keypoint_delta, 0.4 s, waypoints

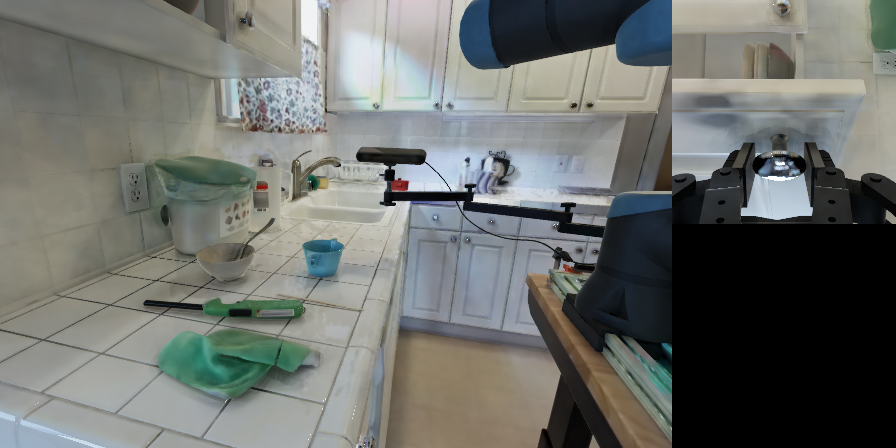R 33 -215 383, -81 0 59, 0 100 0, 30. Camera 304, 1 25 97, 100 -2 0

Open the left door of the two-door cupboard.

R502501499498468497498532498
